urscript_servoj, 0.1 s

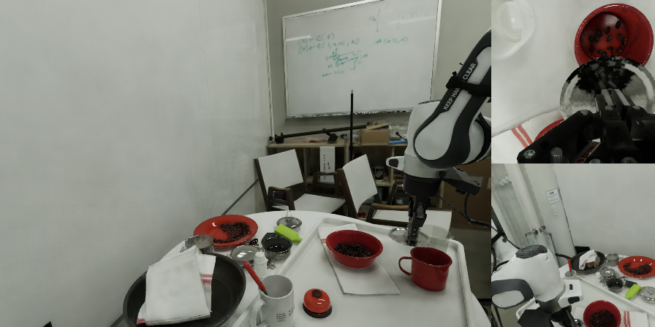R joints -14 11 -10 -149 11 162 -42, 405 -187 142, 6 0 -100, -15 99 0, 3. Camera 388 575 527, 57 -79 -24, -82 -57 -8
servoj([-0.2434, 0.1850, -0.1734, -2.6089, 0.1944, 2.8342, -0.7321])
rq_move(246)

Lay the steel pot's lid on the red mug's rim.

servoj([-0.2843, 0.1007, -0.1656, -2.7491, 0.2570, 2.8982, -0.8232])
rq_move(254)
